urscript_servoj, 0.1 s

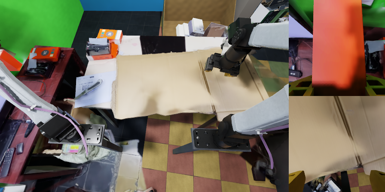R joints -4 92 51 -38 2 10, 296 -309 221, 19 -6 -98, -26 -97 1, 71. L joints 48 127 104 -41 -22 -39, 307 713 278, -1 56 -83, 100 3 2, 36. Camera -83 -3 744, 42 4 -91, 4 -100 -2
servoj([-0.0778, 1.6024, 0.8896, -0.6687, 0.0388, 0.1790]) # right
rq_move(60) # right
servoj([0.8374, 2.2085, 1.8183, -0.7160, -0.3875, -0.6808]) # left
rq_move(157) # left

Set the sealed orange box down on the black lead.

rq_move(58) # right
servoj([0.8323, 2.2362, 1.8453, -0.7572, -0.4079, -0.6966]) # left
rq_move(177) # left
